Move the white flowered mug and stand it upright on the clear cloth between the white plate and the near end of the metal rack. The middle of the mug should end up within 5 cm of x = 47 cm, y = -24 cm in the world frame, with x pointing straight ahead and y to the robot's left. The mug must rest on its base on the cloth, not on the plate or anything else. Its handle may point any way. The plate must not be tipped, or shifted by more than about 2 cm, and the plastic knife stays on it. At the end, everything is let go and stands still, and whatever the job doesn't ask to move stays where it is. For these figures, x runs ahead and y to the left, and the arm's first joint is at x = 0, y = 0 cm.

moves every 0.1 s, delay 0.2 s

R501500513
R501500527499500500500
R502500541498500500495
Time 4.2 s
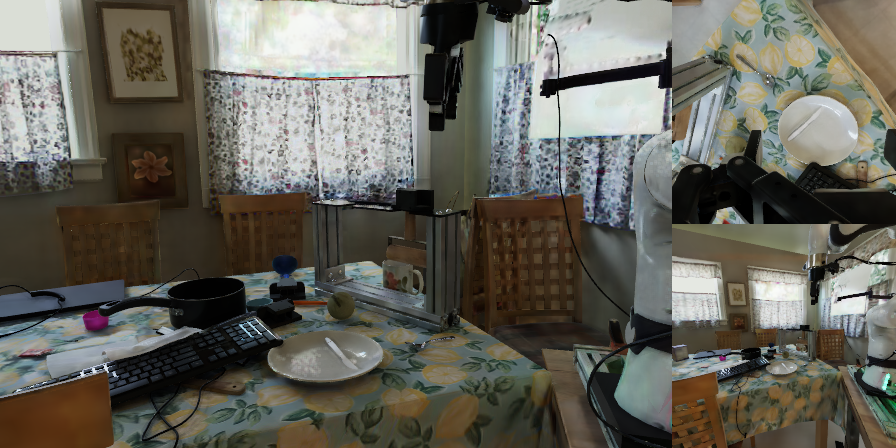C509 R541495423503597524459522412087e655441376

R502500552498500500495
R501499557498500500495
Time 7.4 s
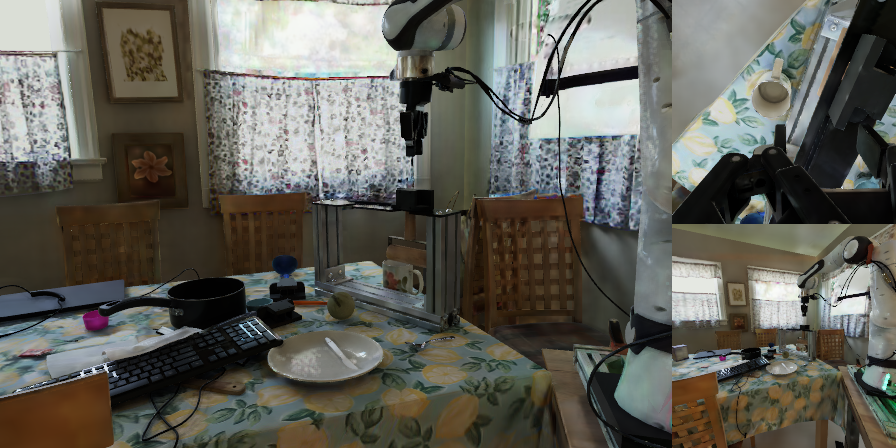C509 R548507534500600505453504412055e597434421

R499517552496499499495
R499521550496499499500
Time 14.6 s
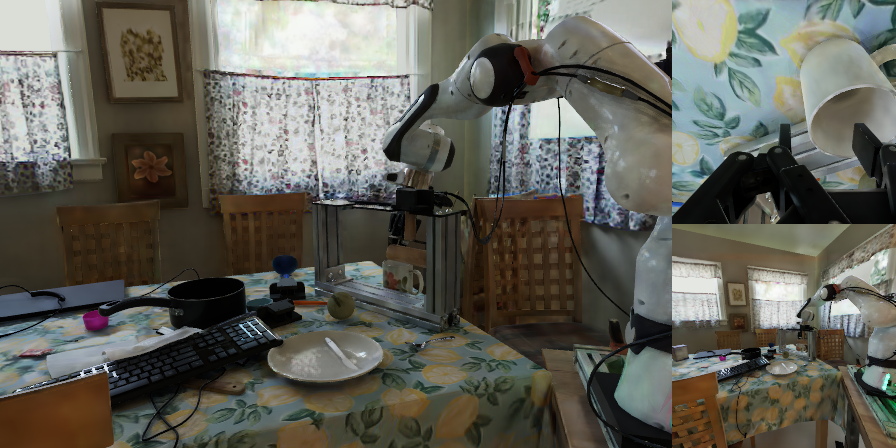C509 R540572562470595490531500405049e588468460

hold
hold
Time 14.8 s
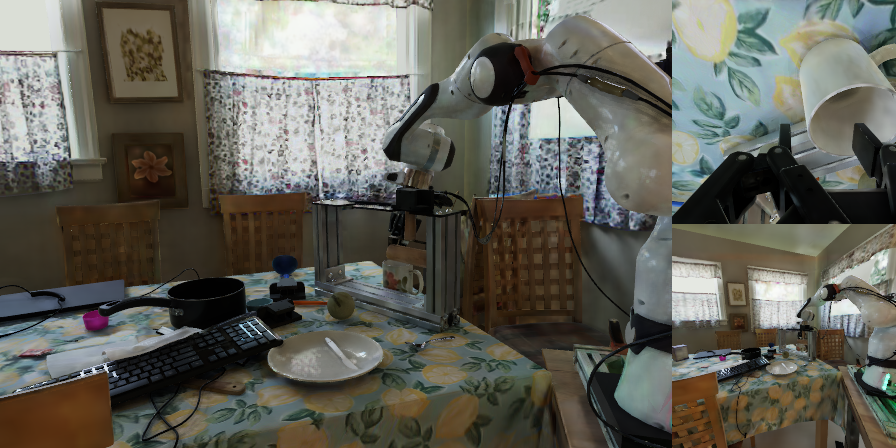C509 R540572562470595490531500405049e588468460

R497510501
R495518501
R492528500
R490536500
R490537501500500499490
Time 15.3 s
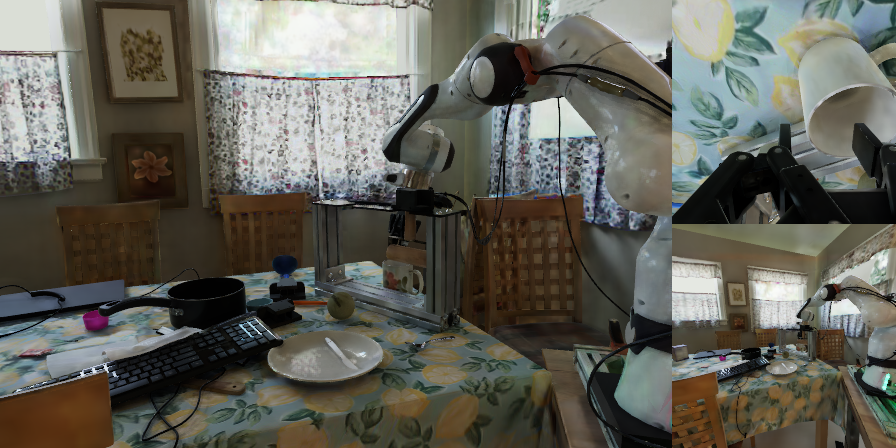C509 R539574561470595490531499405049e588469460

R491534503500500499490
R494523505500500499460
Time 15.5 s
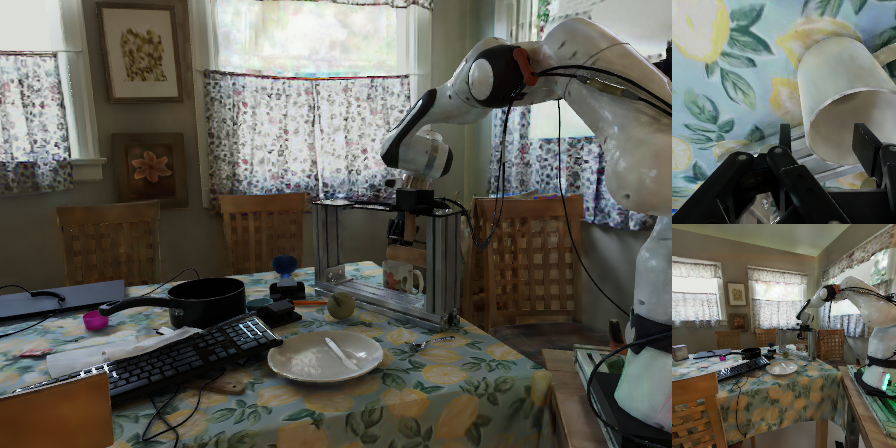C509 R538579560471595490531499405048e587470460

R496514506500500500460
R497507508501500500462
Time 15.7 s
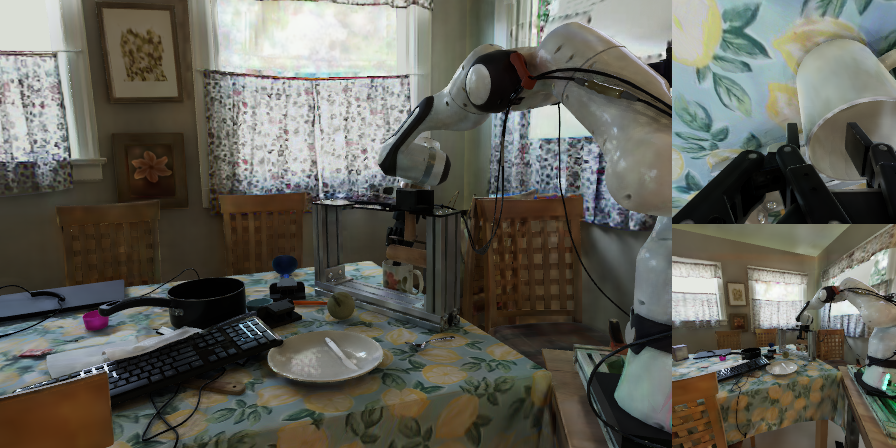C509 R537583559471595489532499405038e586472461

R497504509501500500471
R497504507500500500481
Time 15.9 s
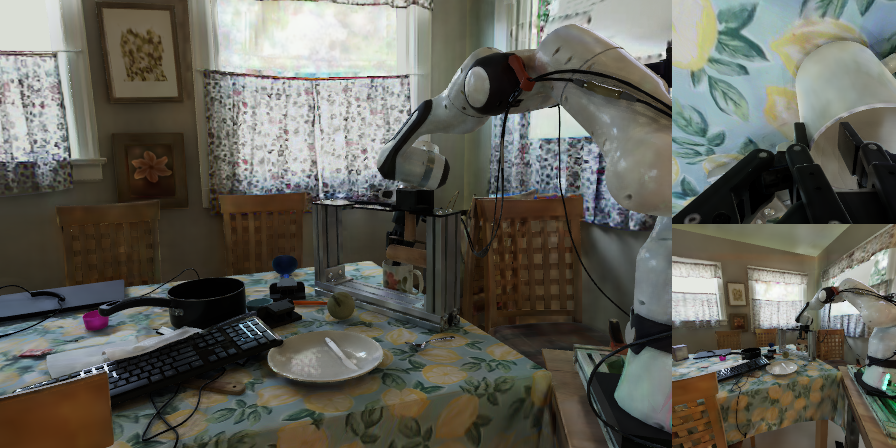C509 R537584559472595490531499405019e586472461

R498504506500500500490
R498505506500500500493
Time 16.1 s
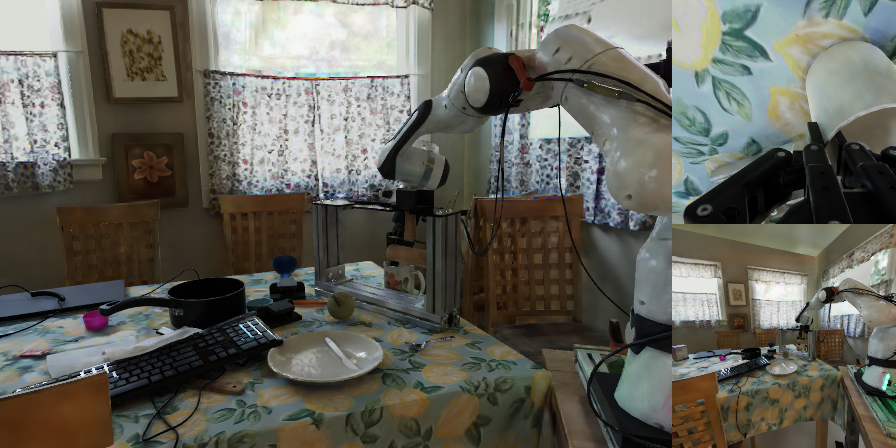C509 R537584560471595490531499405006e586472461

R498505505500500500493
R499505504499500500493
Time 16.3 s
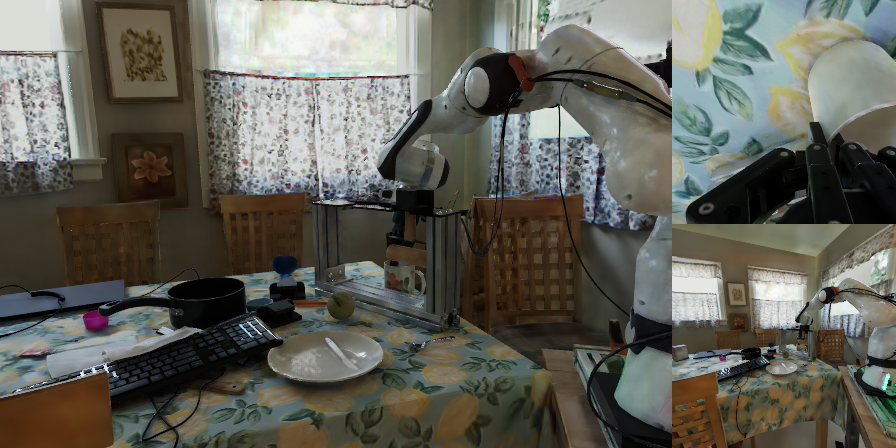C509 R537584560471595490531500405006e586473461

R500505502
R501504501
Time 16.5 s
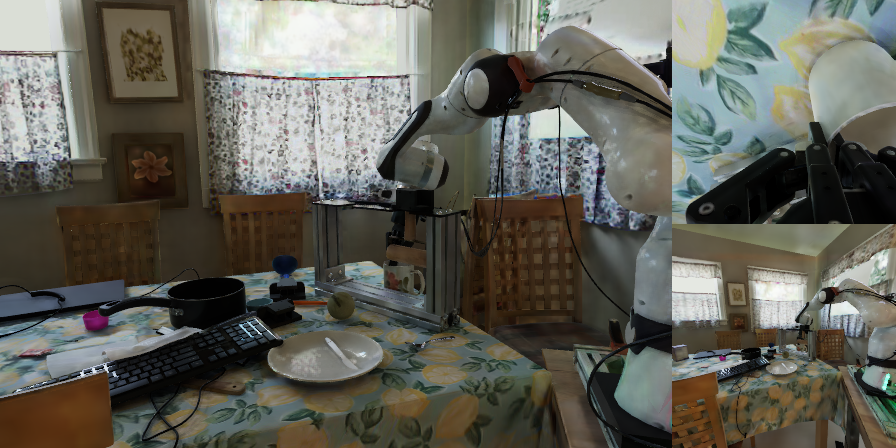C509 R536584561471595491532500405006e586473462

R502504499
R502504499
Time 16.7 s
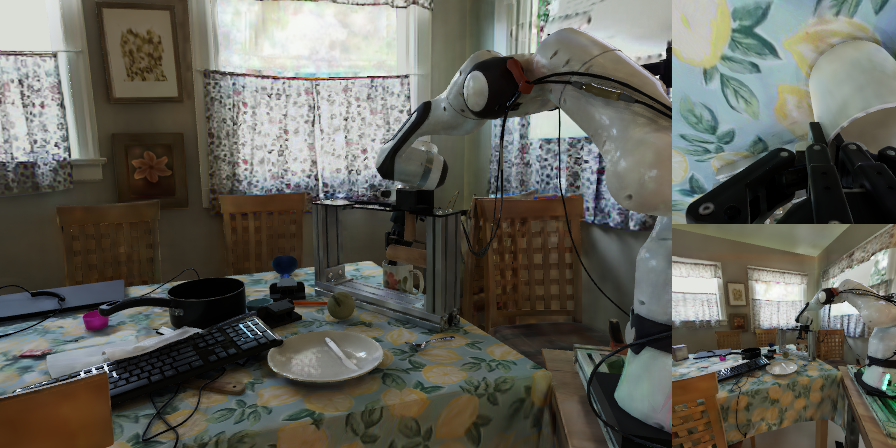C509 R536584561471595490532500405006e586474462

R503494500
R505484501
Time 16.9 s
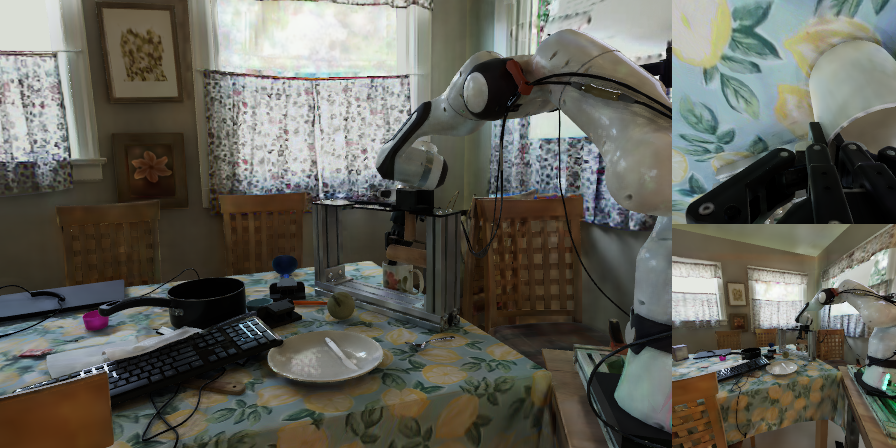C509 R536584561471595490532500405006e586474462

R510469507
R516453512
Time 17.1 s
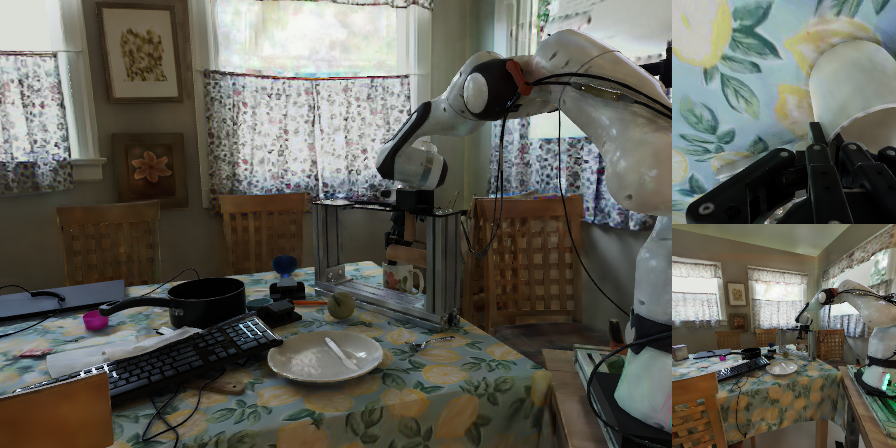C509 R536584562471595490532500405006e586475462

R515454510
R513462506
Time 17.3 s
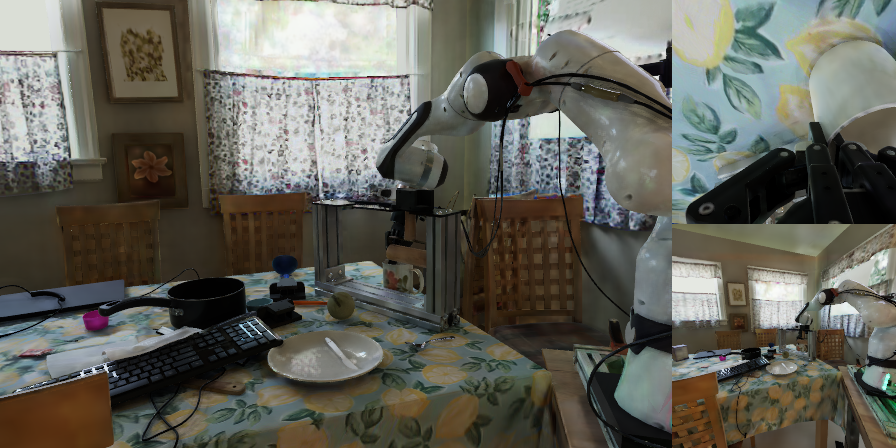C509 R537582563471595490532500405006e586475463

R509473499
R506481494
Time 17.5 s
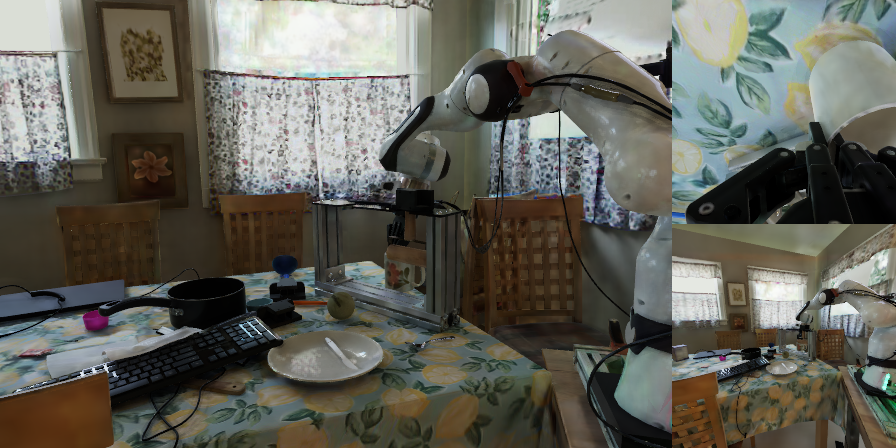C509 R538577566470595490532500405006e587475463

R505483493
R505484494
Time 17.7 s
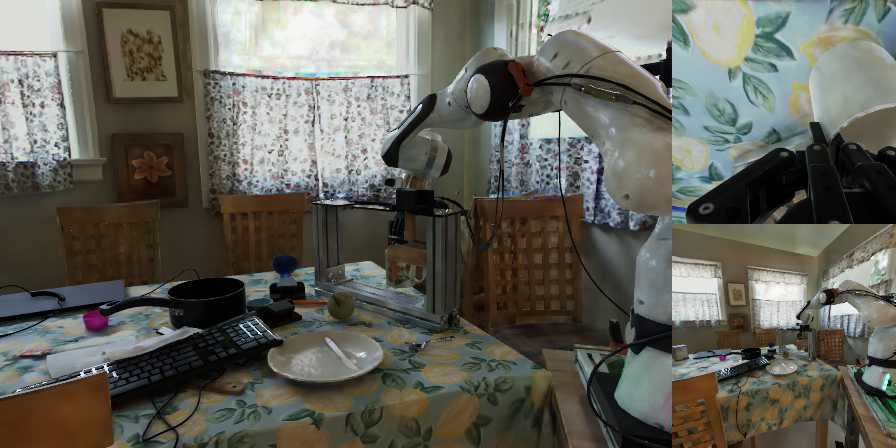C509 R539576566470595490532500405006e588474463

R504486495
R503491495
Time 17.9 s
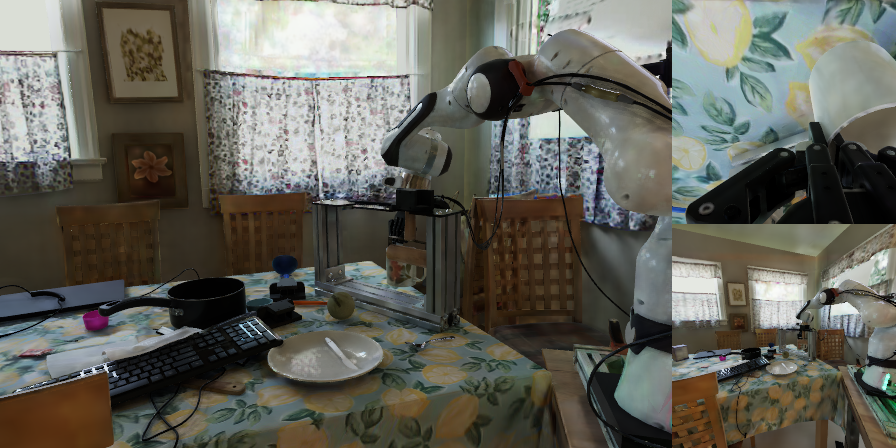C509 R539574566471595489532499405006e588474463

R502497495
R502502496
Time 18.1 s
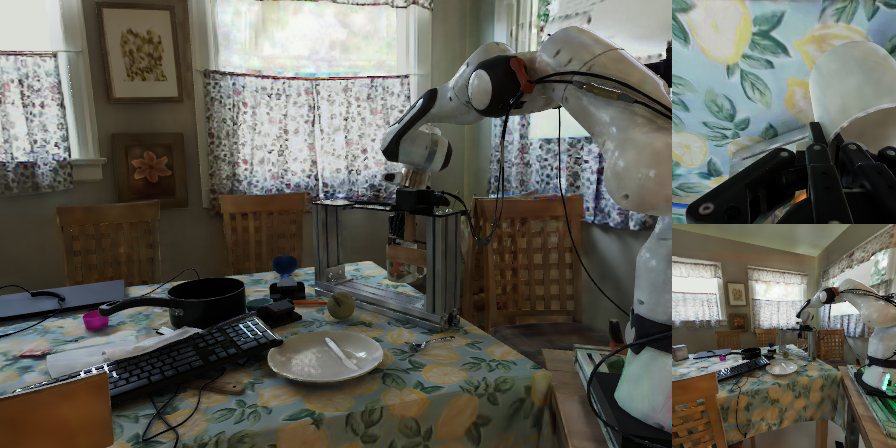C509 R539571566471595490532499405006e588472462

R501504497
R500504499
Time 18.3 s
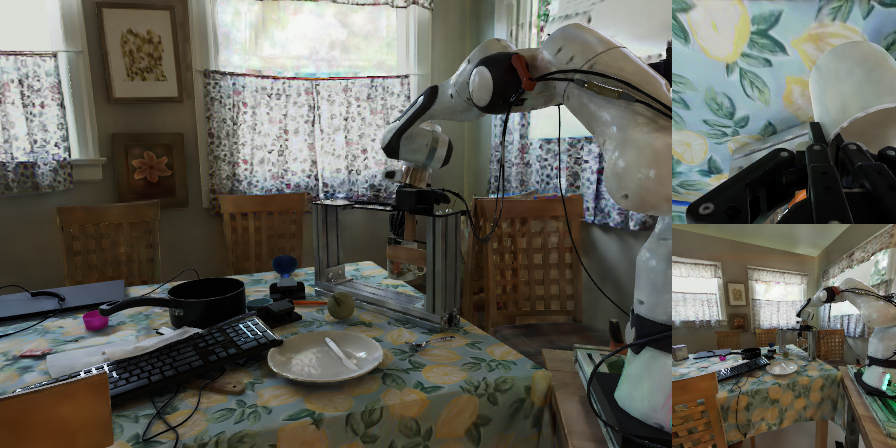C509 R540571565472595489532498405006e588471462

R499502501
R498500502
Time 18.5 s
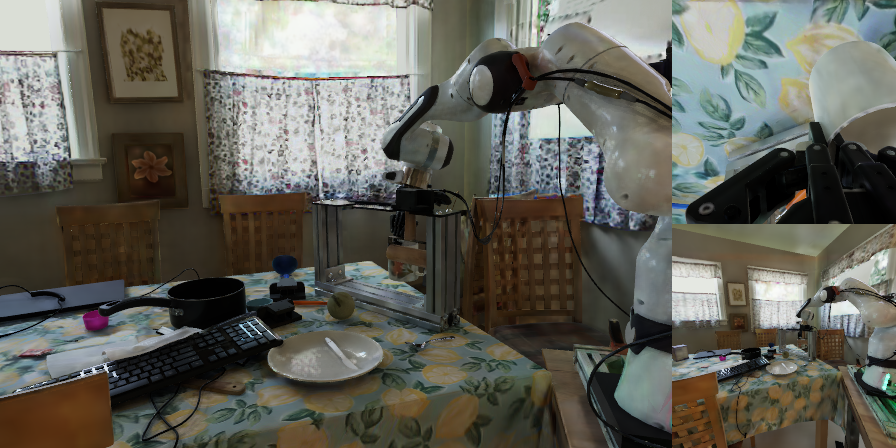C509 R540572564472595488531498405006e588471462

R498499503
R498499503
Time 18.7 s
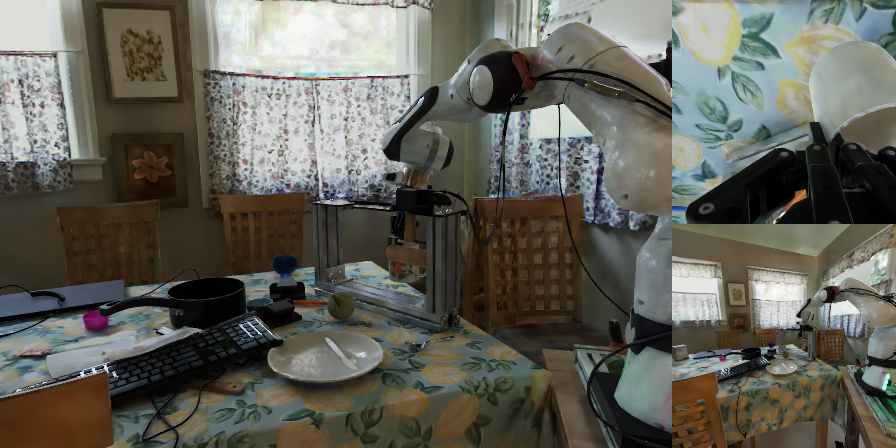C509 R540572564472595488531498405006e588471461

R498500503
R498500503
R499501502
